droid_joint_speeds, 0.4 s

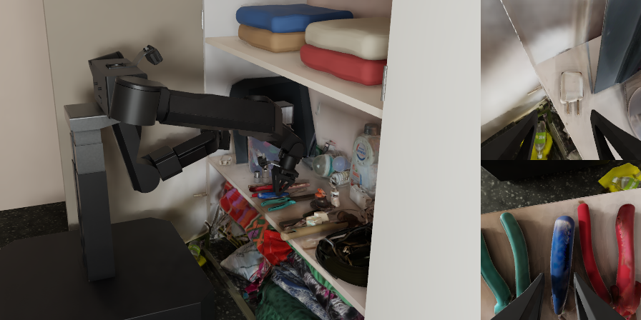R joints -76 -4 116 -39 49 46 -70, 505 -17 28, -33 4 -94, 16 99 -1, 31. L joints 14 4 0 96 -33 55 -75, 418 329 89, 39 66 -65, 87 -50 1, 58. Camera -297 -1645 802, 36 87 -34, 93 -38 0

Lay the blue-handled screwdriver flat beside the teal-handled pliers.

[-0.25, 0.30, -0.19, -0.58, -0.22, 0.50, 0.19, 0.68, 0.00, 0.00, 0.00, 0.00, 0.00, 0.00, 0.00, 0.41]
